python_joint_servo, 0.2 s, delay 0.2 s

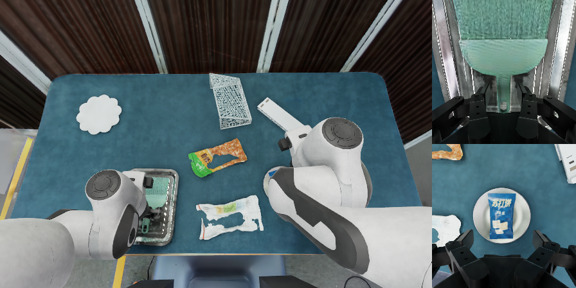R joints 2 -8 -1 -158 -1 150 -59, 386 -244 118, -1 -1 -100, 29 -96 1, 85. L joints -32 2 25 -169 -3 165 -44, 297 218 28, -10 1 -99, -8 -100 0, 40. Camera 216 -15 849, 36 0 -93, -3 -100 -1
right.servo_j([0.034, -0.145, -0.014, -2.762, -0.025, 2.612, -1.038])
right.gripper.move(0.085)
left.servo_j([-0.553, 0.031, 0.432, -2.945, -0.057, 2.875, -0.774])
left.gripper.move(0.040)

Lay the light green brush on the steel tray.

left.servo_j([-0.543, -0.036, 0.451, -2.957, 0.047, 2.824, -0.849])
